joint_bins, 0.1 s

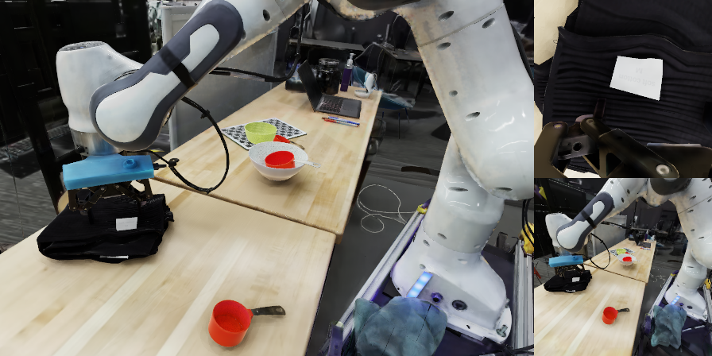R joints 17 37 16 -98 -14 134 68, 575 356 33, 0 0 -100, 47 88 0, 88. Camera 34 593 474, 48 -70 -52, -79 -61 8

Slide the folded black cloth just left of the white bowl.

128 129 128 128 128 129 128 254
